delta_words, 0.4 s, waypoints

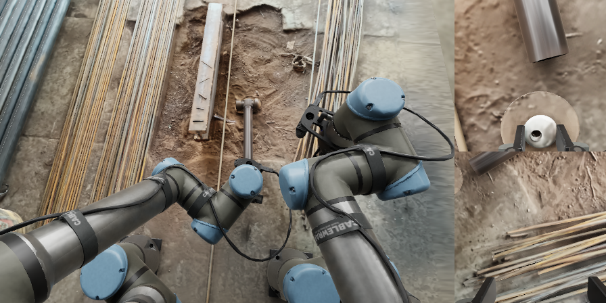R 241 653 188, 1 100 0, 52 0 85, 87. L 28 829 89, 0 100 0, 97 0 -26, 33. Camera 848, -2 96 29, 100 2 0

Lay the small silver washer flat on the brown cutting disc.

R right 0 open 1 L left 1 down 2 near 1 tipaway 0 close 33
